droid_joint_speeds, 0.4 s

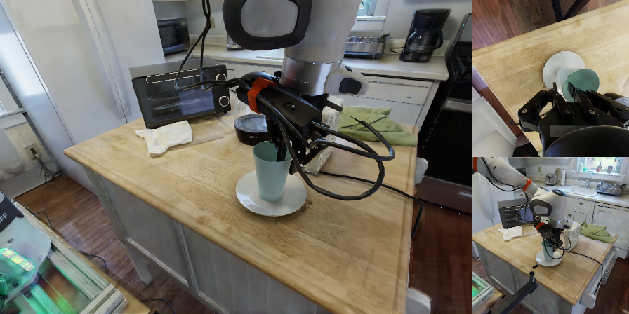R joints -17 23 -34 -112 22 125 -41, 406 -434 117, 4 12 -99, 36 92 12, 34. Camera 17 -559 398, 70 46 -55, 52 -85 -4

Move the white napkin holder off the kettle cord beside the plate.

[0.06, -0.18, -0.06, 0.20, -0.17, -0.32, 0.15, 0.57]
